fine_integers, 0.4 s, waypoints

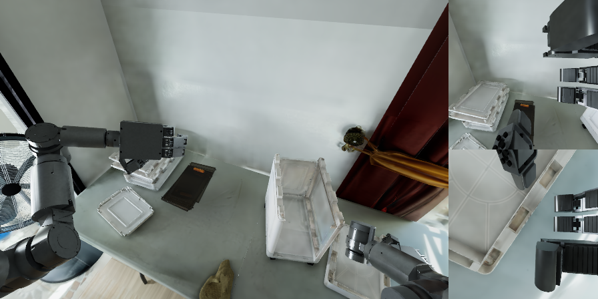R 365 -625 68, 10 11 -99, 46 88 14, 42, tips -61 -65 138, -68 -113 134, -45 -132 134, -6 -90 64. L 570 199 477, 69 21 -69, 42 -90 14, 59, tips -58 78 133, -67 141 127, -47 171 130, -11 105 32. Base. Head 0 41. Camera 54 0 914, 76 0 -65, 0 -100 0
36461,-62454,6757,7398,29754,2022,4176,-6076,-6515,13770,-6785,-11266,13429,-4457,-13183,13390,-561,-9014,6419,56966,19883,47677,-27686,-7031,-12170,5928,-5796,7754,13267,-6728,14148,12663,-4696,17134,12983,-1109,10473,3209,0,0,0,-1,7166

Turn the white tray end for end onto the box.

36584,-62027,5660,7398,29754,2022,4831,-6070,-6374,13867,-6890,-11478,13561,-4566,-13411,13510,-565,-9006,6388,57002,19913,47278,-27637,-7004,-12231,6189,-5794,7814,13224,-6720,14132,12659,-4693,17128,12983,-1105,10473,3223,0,0,16,0,7169
